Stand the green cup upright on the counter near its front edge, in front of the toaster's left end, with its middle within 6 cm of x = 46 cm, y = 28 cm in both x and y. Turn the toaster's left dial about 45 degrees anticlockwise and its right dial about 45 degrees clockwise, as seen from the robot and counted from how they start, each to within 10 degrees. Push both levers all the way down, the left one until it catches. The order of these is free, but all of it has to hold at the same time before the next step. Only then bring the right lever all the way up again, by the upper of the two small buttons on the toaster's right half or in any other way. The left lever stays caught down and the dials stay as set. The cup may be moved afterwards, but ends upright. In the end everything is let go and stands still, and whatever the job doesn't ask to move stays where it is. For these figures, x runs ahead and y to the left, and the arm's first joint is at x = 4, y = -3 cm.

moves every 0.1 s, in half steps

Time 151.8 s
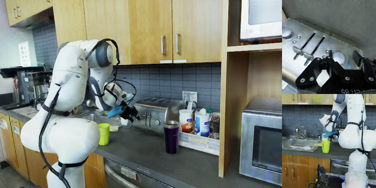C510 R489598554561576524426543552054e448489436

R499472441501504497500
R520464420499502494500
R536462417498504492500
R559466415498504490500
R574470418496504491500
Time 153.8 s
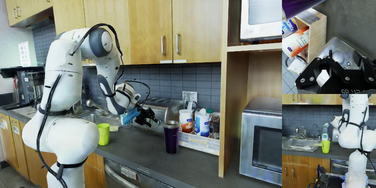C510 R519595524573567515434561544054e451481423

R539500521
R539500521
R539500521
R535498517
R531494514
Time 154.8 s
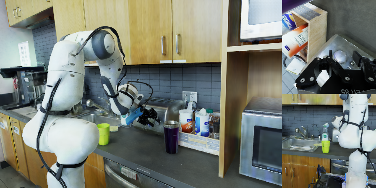C510 R523596527573567515434561544054e453483426

R513496505
R504500505
R497500504
R495500503
R496500500
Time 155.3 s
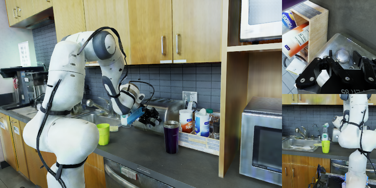C510 R525596527572567516434561545054e453483426

hold
hold
hold
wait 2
R501498497499500498460
R501498497499500498460
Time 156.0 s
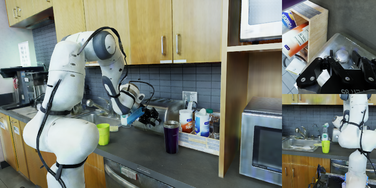C510 R525596527572567516434561544046e454483426

R499498498499500498460
R498498496499500498460
R498500496504500503466
R498500496509502509466
R498500496515504517466
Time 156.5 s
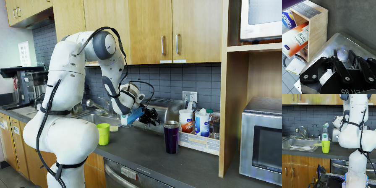C510 R524596527572567516434560545034e454483426

R496500497523506525490
R496500497525506530490
R496500497529508533490
R496500497529508533490
R496500497529508533490
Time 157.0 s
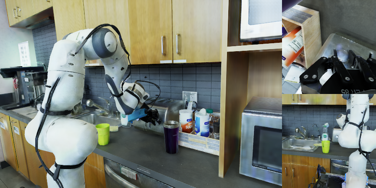C510 R524596528561575525427542554034e456482422

R496500497527508534490
R496500497527508534490
R496500497527508534490
R496500497526508532490
R496500497526508532490
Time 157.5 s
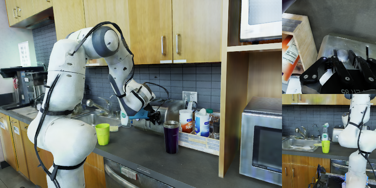C510 R524596528547581535423518562034e459481419

R496498497526508532490
R496498497526508532490
R496498497525508530490
R496498497523506525490
R498498496518506520490
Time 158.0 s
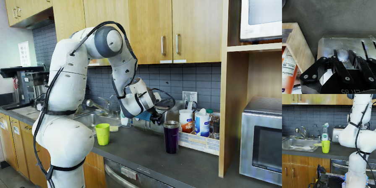C510 R524596528534582546424495565034e462481417

R498498496513504514490
R498498496509504509490
R498498496505502506490
R498498496504502505490
R498498496
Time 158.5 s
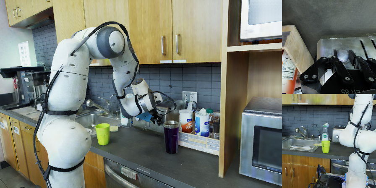C510 R523596528531582548425490566034e464482416

R498498496
R498498496
R498498496
R498498496
R498498496
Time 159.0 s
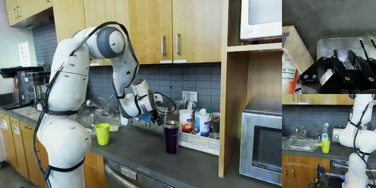C510 R523596528531582549426488566034e464482416

R500498496
R500498496
R500498496
R497498495499500498520
R497498495499500498520
R497498493499500498520
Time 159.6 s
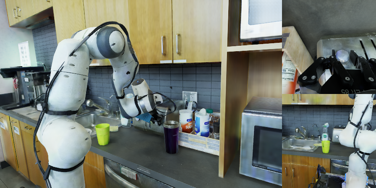C510 R523596528530582549426488566046e464481416

R497496493499500498513
R484488481
R471482467
R464464475492500502460
R467464482488500503460
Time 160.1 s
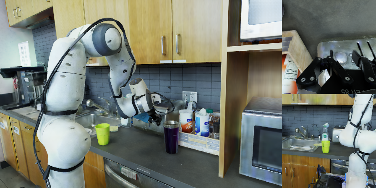C510 R520594525530582549426487566046e461479413

R463446496478498506460
R466436516468496506460
R469426537460494510469
R474422561459494511479
R480428576459494513489
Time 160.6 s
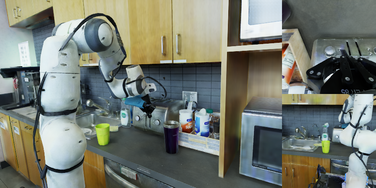C510 R512583527525592532425497566001e455476410

R490458569472496511500
R496488562485498509500
R502516550493498508500
R504526540494500507500
R504522536495500504500
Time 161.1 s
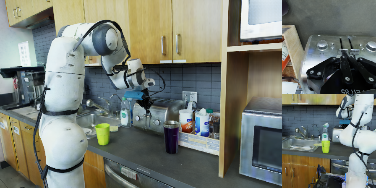C510 R510580534521595525424499565000e458478413

R504516536
R505508529
R507504523
R509500520
R510500517495502498500
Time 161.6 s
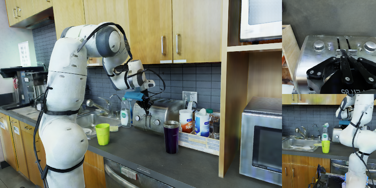C510 R509581536519595525424498565000e460480415

R509500515495502498500
R509500515
R508502512
R508502507
R504500503
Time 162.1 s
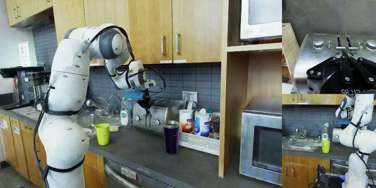C510 R511582539520595523424500565000e461481417

hold
R498498496
R498498496
R498498496
R498498496
R498498496
R498498496
R500498496
R499498494
R499510494
R498522492
R496540491
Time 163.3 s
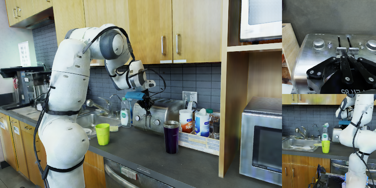C510 R511583538520595522424501566000e462481418

R494554492
R492568497
R491578500
R492582502
R492588502
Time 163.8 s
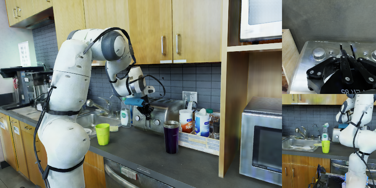C510 R510592536521595521425502566000e463482419

R492584502
R492578502
R493566503
R493562503
R493560503
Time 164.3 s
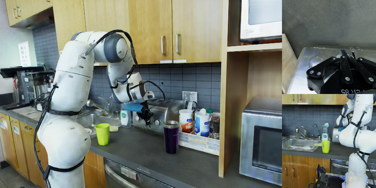C510 R509600535522595522425503566000e464484421

R492562502
R493560503
R495558503
R495554503
R495550503
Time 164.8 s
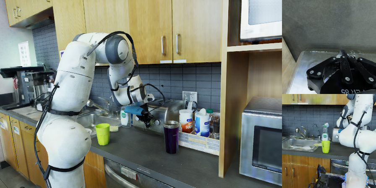C510 R509603535522595522425503566000e465485423

R500500500500500500500
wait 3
R498482505502500504500
R496464511503498505500
R501420515503498505500
R503382516503498505500
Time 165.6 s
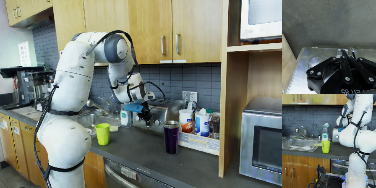C510 R510598536522595523425501566000e464484422

R504366518
R505368515
R489404523500496504500
R472438535500494504500
R459478539499494507500
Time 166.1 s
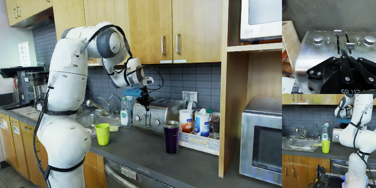C510 R509577540523595523425502566000e459480418

R452506543499496507500
R463528533499498507500
R476540525501498506500
R490548516
R499552512
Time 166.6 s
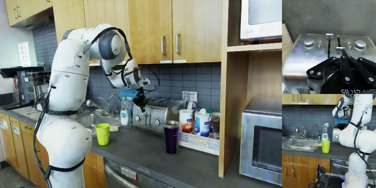C510 R503581543521595521424502565000e459482420

R500558509
R497564508
R494574507
R494580505
R491582504
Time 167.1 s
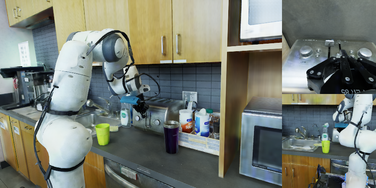C510 R503591542521595521424502565000e461484423

R491584504
R491580504
R491574504
R493564503
R493564503
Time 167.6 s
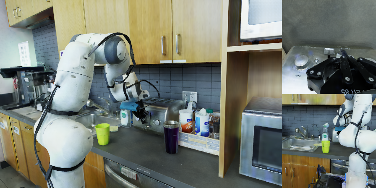C510 R502599541522595522424503565000e463485425

R493564503504500505500
R493564503503500505500
R493560503503498505500
R493556503
R494552505
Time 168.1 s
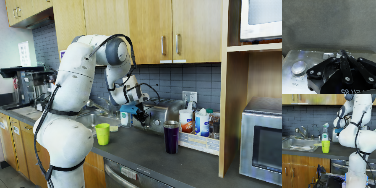C510 R502603541522595522424502565000e464486426

R494548505
R494546505
R494546505
R494534507503500505500
R495522509503500505500
R495522509503500505500
R495522509503500505500
R495522509503500505500
R495522509503500505500
R495522509503500505500
R495522509503500505500
R495522509503500505500
R495522509503500505500
R495522509503500505500
R495522509503500505500
R495522509503500505500
R495522509503500505500
R495522509503500505500
R494500507503500505500
R493478503503500505500
R514462487509498500500
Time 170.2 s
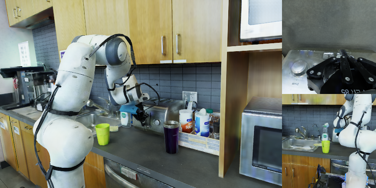C510 R502602541522595522425502566000e463486426

R532450469514498496500
R544452457516498492500
R545464450516498492500
R535478452514496493500
R526486461512494492500
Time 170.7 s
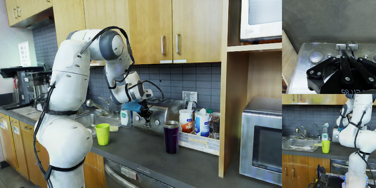C510 R510595536527592529426501567000e461482420

R519490469510494493500
R515492475508494494500
R514492478509496496500
R513492481507496497500
R515490480507496497500
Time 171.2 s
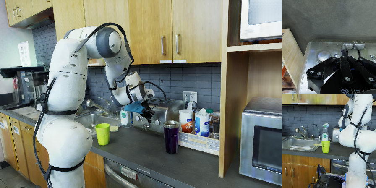C510 R513595533529590532425501567000e460481417

R516490482509496496500
R511492486507496497500
R507494488505496497500
R502496490505496497500
R499496494505496497500
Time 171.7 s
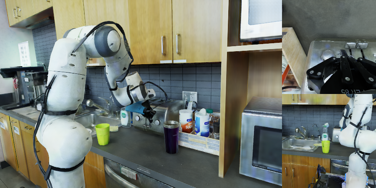C510 R514594531530589533425501566000e460480416

R499496494
R500496496
R500498496
R500498496
hold
